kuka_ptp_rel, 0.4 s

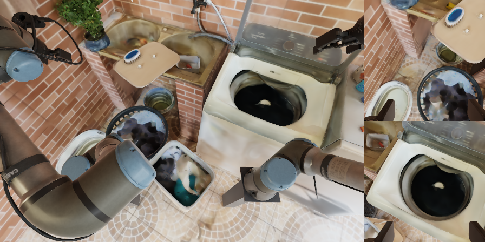R joints -53 -47 -86 -114 75 33, 260 -447 1323, 47 0 -88, 1 -100 0, 88. L joints -45 -53 -110 -86 72 41, 366 454 1181, 48 2 -88, 1 -100 -2, 88. Camera -181 -37 1699, 49 2 -87, 2 -100 -2

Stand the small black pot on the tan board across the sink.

L: PTP_REL {A1 2.60, A2 -2.85, A3 -3.36, A4 1.05, A5 2.46, A6 -3.80}
L: GRIP(77.6)
